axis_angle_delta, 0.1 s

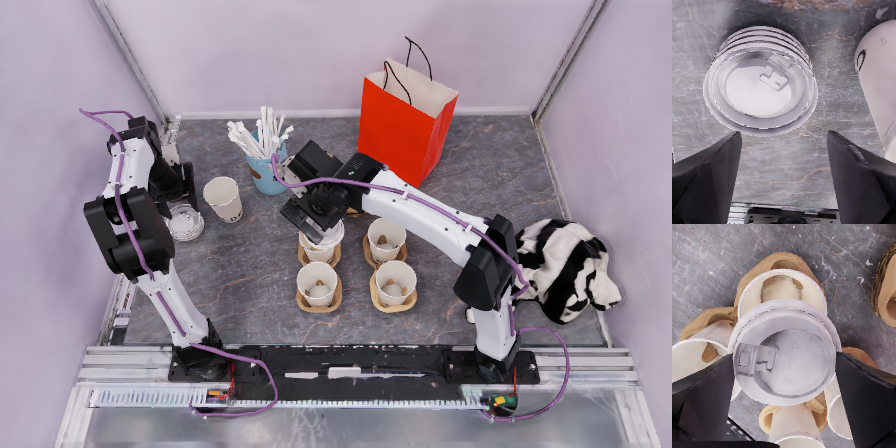R 265 64 185, 29 38 -88, 81 -59 1, 77. L 359 419 94, 13 -1 -99, 26 -96 4, 63. Camera -172 4 953, 49 3 -87, 1 -100 -3

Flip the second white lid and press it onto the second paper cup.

right position: 0.0 0.0 0.0; rotation: 0.67 0.73 -0.14 0.1; gripper: 7.4
left position: -0.2 1.1 -0.5; rotation: 0.09 0.71 0.70 5.0; gripper: 6.2
